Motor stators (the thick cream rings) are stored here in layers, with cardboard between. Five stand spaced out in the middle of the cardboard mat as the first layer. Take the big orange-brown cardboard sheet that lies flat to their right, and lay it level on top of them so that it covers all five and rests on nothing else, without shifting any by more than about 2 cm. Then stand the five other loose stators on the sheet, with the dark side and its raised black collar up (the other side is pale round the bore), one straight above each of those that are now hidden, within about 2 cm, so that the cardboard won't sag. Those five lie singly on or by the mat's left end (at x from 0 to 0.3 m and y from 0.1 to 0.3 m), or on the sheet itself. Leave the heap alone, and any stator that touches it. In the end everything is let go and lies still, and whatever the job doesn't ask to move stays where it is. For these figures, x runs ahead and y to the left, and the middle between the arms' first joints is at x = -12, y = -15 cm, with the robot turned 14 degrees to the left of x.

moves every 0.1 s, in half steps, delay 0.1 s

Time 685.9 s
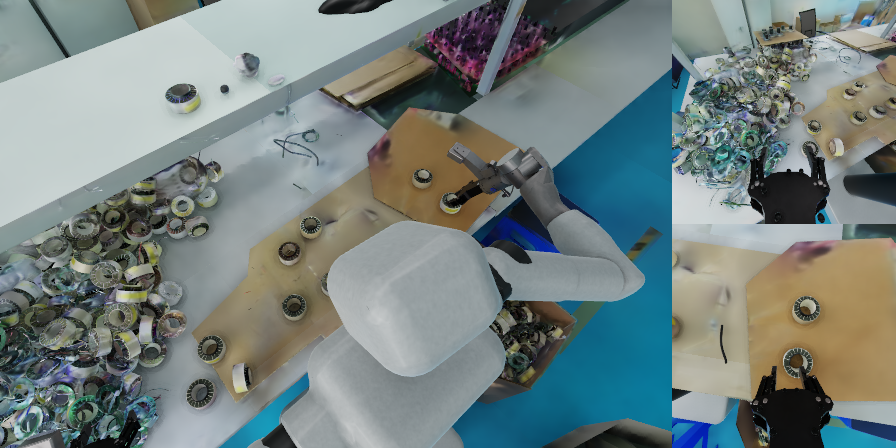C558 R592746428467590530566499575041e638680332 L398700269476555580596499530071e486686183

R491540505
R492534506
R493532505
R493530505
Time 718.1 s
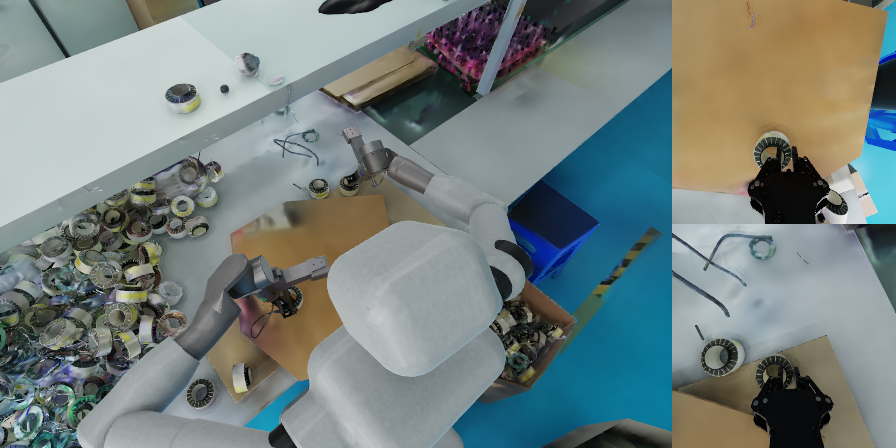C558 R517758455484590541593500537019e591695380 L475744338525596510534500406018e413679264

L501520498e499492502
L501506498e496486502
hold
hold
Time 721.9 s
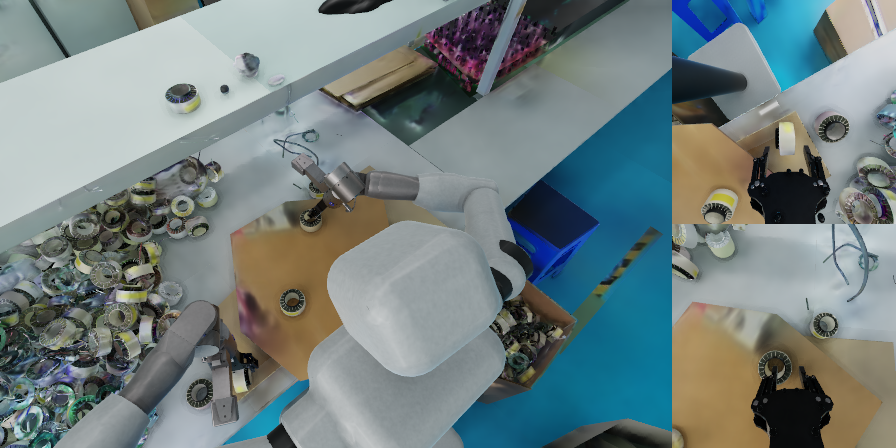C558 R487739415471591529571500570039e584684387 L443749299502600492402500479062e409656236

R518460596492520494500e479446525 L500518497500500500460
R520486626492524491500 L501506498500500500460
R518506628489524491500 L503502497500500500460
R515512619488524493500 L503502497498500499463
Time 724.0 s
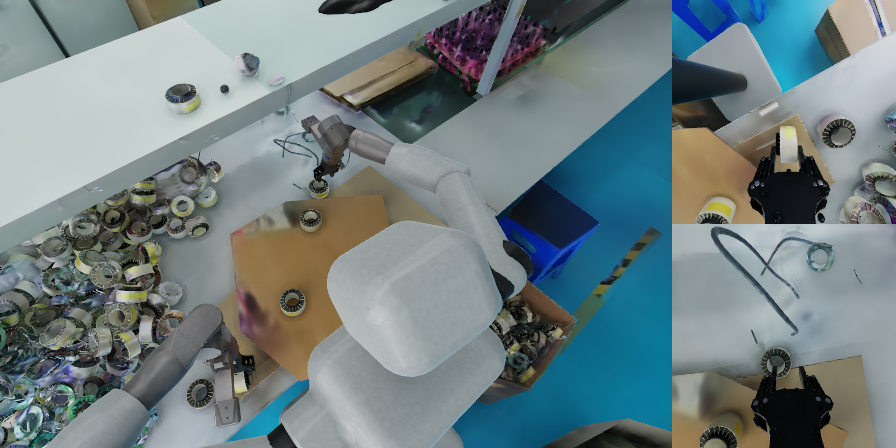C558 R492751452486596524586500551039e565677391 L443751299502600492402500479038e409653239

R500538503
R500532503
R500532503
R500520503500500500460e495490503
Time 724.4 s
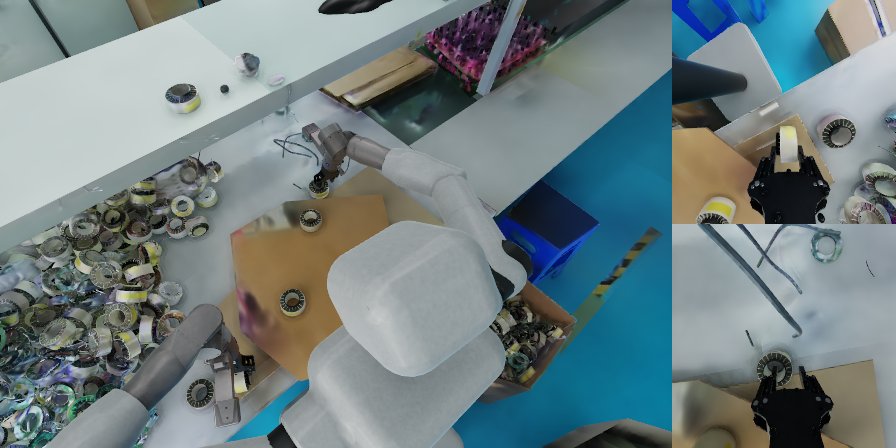C558 R491757453486596523586500551039e563679390 L443751299502600492402500479038e409653239

R502508501500500500460e499486504
R505494507501500498474
R505496504501502498483
R502496504500502500483
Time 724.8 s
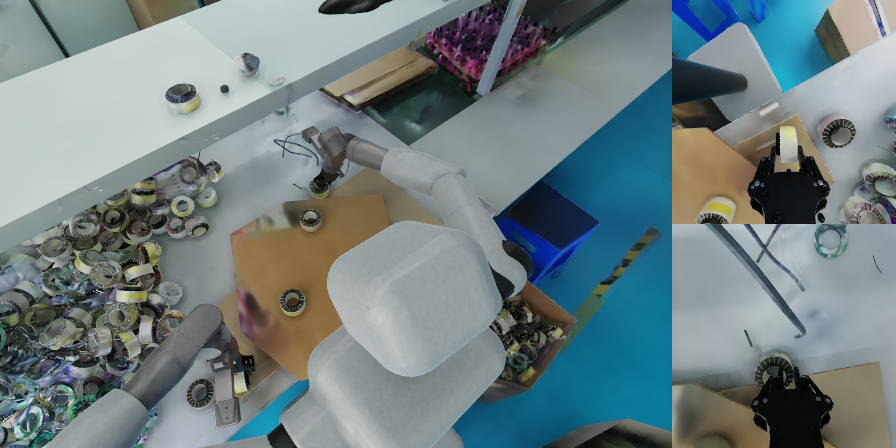C558 R492759453486596523586500551018e563678390 L443751299502600492402500479038e409653239

R500496503502500501483
hold
hold
hold
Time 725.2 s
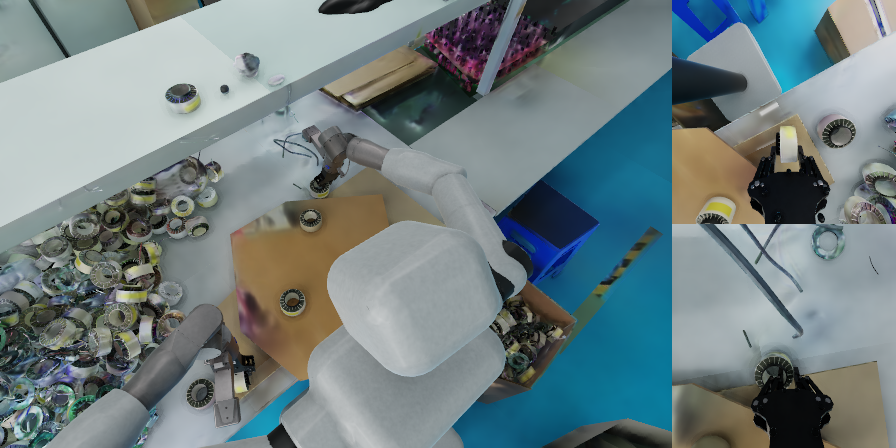C558 R492758453486596524586500551018e563677390 L443751299502600491402500479038e409653239

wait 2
R498472499
R500446500
R498402499
R504374493500496500490
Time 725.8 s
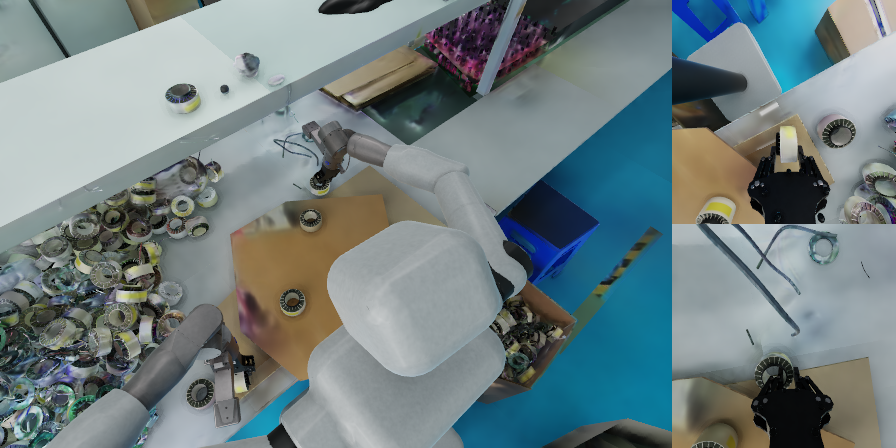C558 R493749452487596523586499551018e567675391 L443751299502600491402500479038e409653239

R521392460502484501490
R540424427503476503490
R560468397502470501490
R569492386500466500490
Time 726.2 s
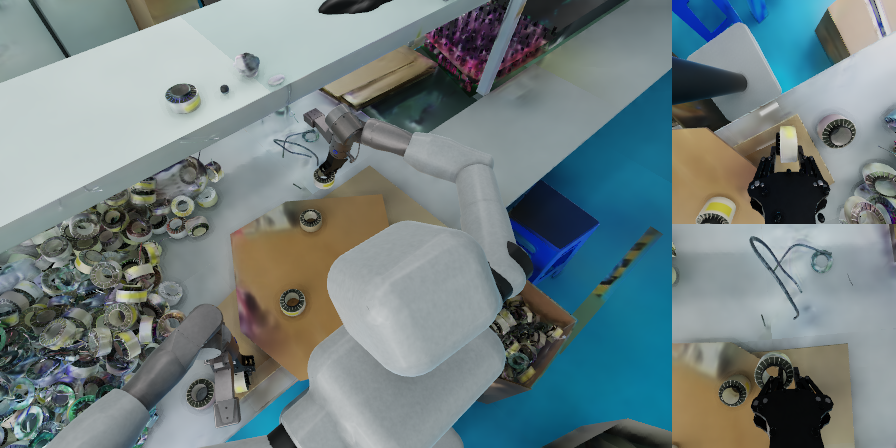C558 R499732439482596522578500563018e583669391 L443751299502600491402500479038e409653239

R573504379498466499490e615478471
R572504377500466500490e608474465
R572502380501466498490
R573502379501466498490
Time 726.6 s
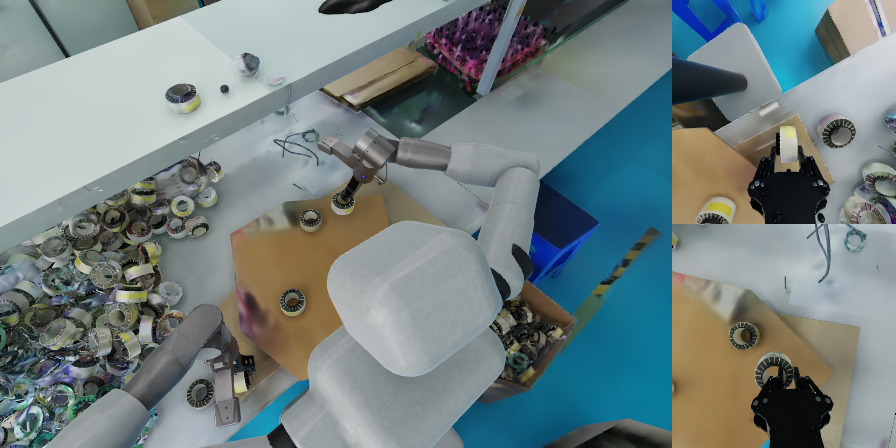C558 R513732414478596516560500580018e605665385 L443751299502600491402500479038e409653239

R569512380500466500490
R569522383498468499490
R551552417498478496490
R530576452500490497490
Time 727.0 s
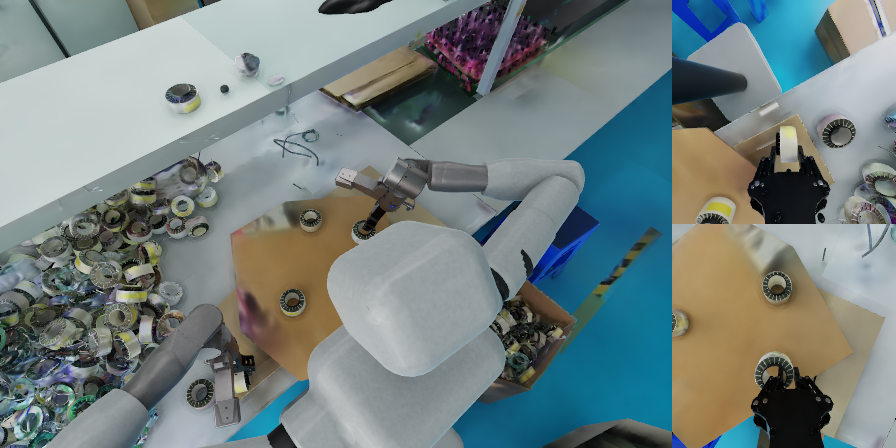C558 R524735395474596513543500590018e618662376 L443751299502600491402500479038e409653239

R516566474
R510546485
R503522497
R503510497
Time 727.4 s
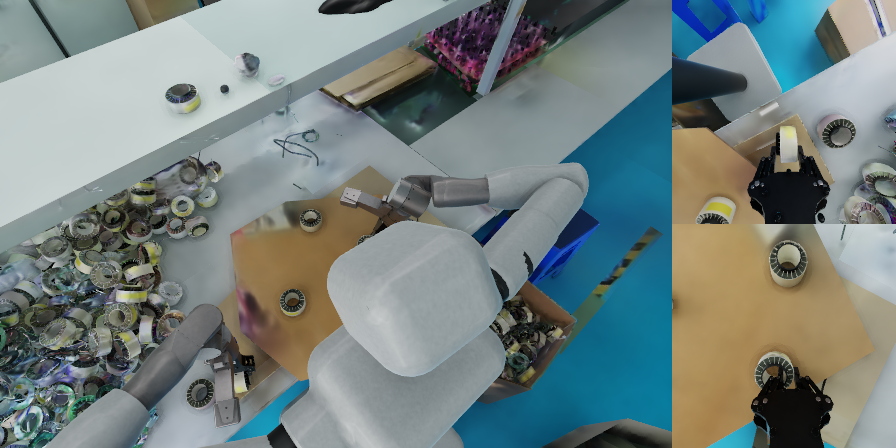C558 R526746391475596512540499592018e620662375 L443751299502600491402500479038e409653239

hold
hold
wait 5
R500500500498498499523 L501472498
R500500500498498499523 L501444498
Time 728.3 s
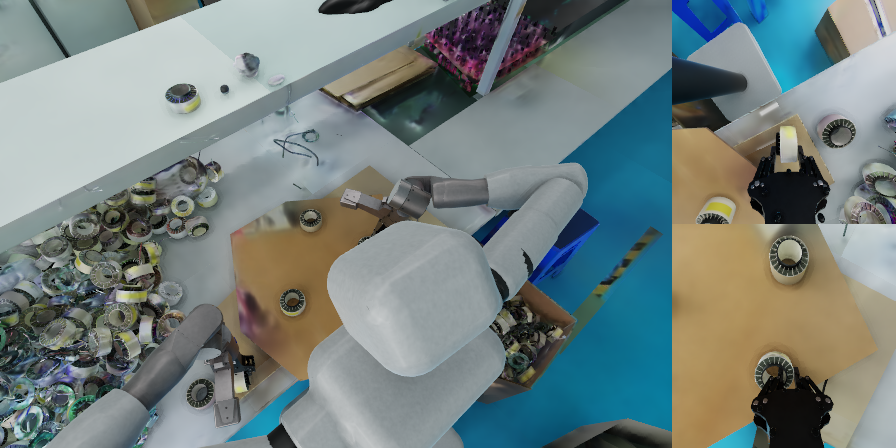C558 R527747390475596511540500592021e620662375 L444750298503599490402501478038e409651238

R503470500500500500518 L500408531511498496490
R507444498 L503386555518496491490
R484420494504492511500 L504404598530494483490
R462410486506484521500 L509432630539492475490
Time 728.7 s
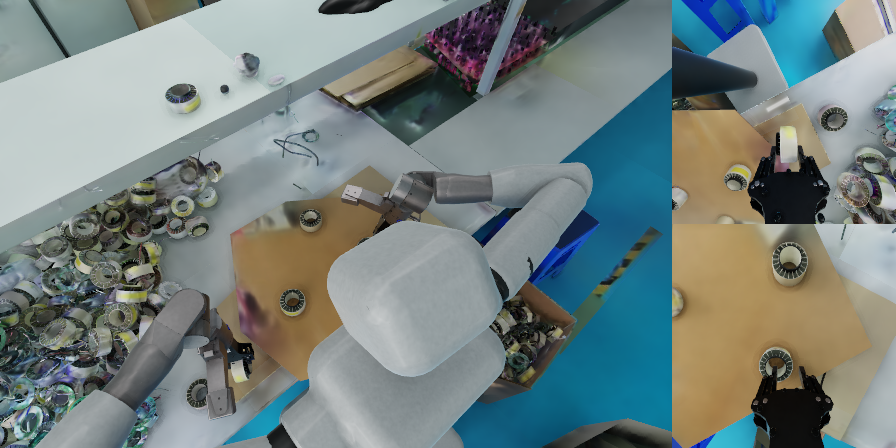C558 R527740389474596510539501592039e621661374 L445733305509600498403509477038e410647236

R429420479509474533500 L513450637541490469490
R404436474512466542500 L518456635540490468490
R396446465510462545500 L519458633540490468490
R393448463510460547500 L519456633540490468490
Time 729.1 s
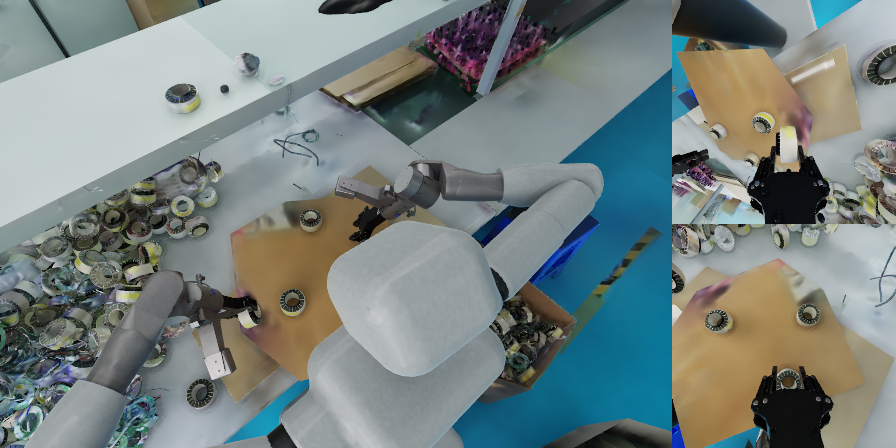C558 R507722384443582507515501599039e623659372 L449721337532589532411540478038e409651239

R396452462508458546500 L519460620536492470490e495548535
R397454464510458545500 L517464611533492473490e496550536
R396454465510462545500 L514476577522494480490
R392454461508460546500 L508486543512496489490
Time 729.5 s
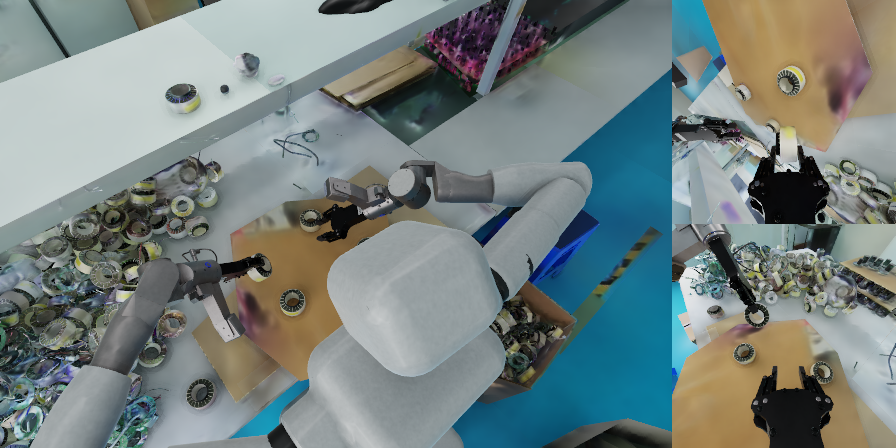C558 R484710377418556492485492599039e617664376 L453714358545573552421559485038e408658245

R396474465506468536500e432572537 L503492521505498494490
R401496472504478524500e423584532 L502494507
R428512476500488513500 L500496503
R455520486497496503500 L500496503
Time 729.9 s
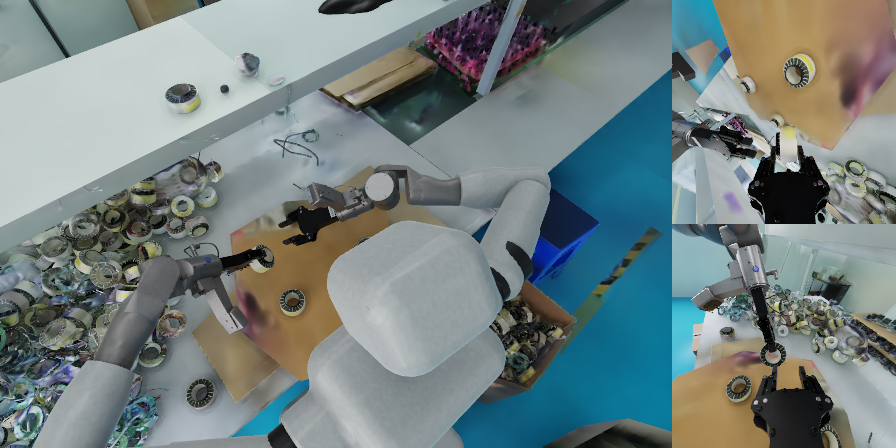C558 R464707371411539479471483594039e606674382 L453714360546571554423561485038e408659246

R480514496 L500496503
R494508498 L502496501
R502504501
R502504501
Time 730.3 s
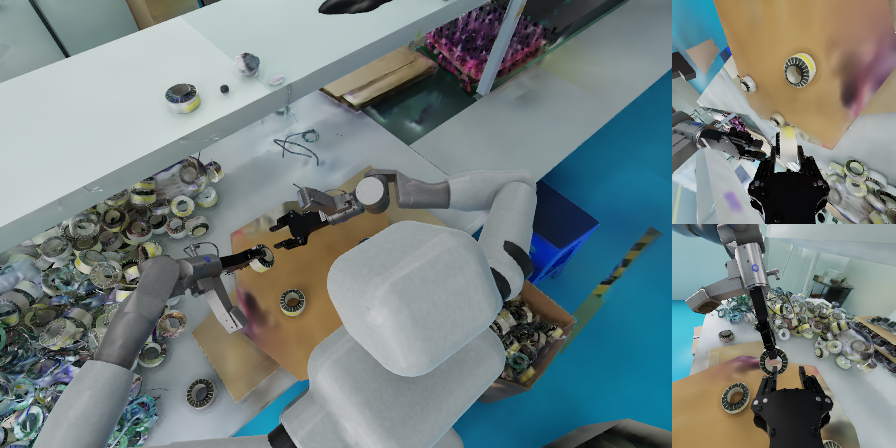C558 R462708370410539478470484594039e602677383 L453714361546570554423562485038e408659246

R502504501
R500504500
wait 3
R485512493
R469524487
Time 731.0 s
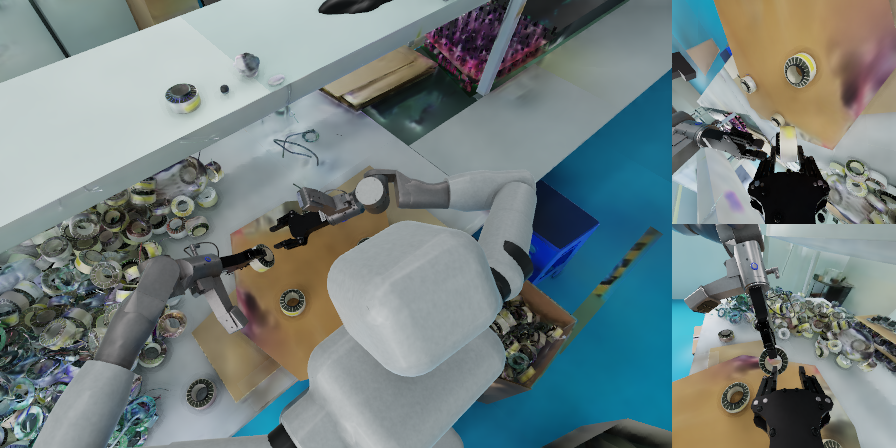C558 R461709370411539479471484594039e601678384 L453714361546570554423562486038e408659246

R466524485
R469520490
R474516494
R474516494
